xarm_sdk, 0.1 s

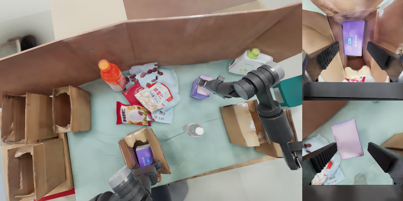R 593 -400 145, 18 -14 -97, -70 -72 -3, 73. L 339 -16 156, 0 1 -100, 3 100 1, 68. Camera 526 -94 868, 11 -4 -99, -27 -96 0
right.set_servo_cartesian([592.7, -399.9, 145.4, -178.5, -13.1, -44.6])
right.set_gripper_position(825)
left.set_servo_cartesian([338.7, -16.4, 156.0, 179.7, -0.1, 178.2])
left.set_gripper_position(767)

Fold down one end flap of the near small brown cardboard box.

right.set_servo_cartesian([593.9, -399.0, 145.6, -178.7, -13.8, -42.5])
right.set_gripper_position(847)
left.set_servo_cartesian([339.2, -18.2, 170.6, 179.8, 0.1, 177.9])
